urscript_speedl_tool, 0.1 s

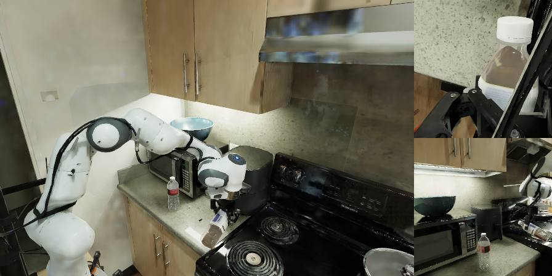R 69 704 852, -12 97 21, 83 21 -51, 62. Camera 852, 0 35 94, 100 0 0

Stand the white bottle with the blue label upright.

speedl(in_tool([0.051, -0.068, -0.016, 0.30, 0.58, -0.29]), a=5)
rq_move(189)
